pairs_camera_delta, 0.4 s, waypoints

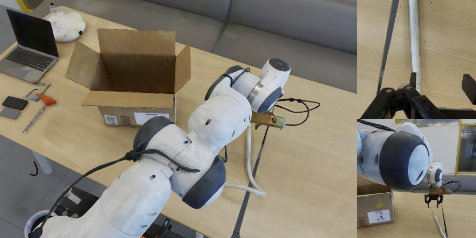R 289 26 1067, -6 58 81, -98 -19 6, 62. Camera 1043, 0 -53 -85

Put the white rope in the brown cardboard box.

position x=+23 y=+17 z=+24 rotation rx=-0.4 ry=-0.5 rz=-4.3 grip=+1
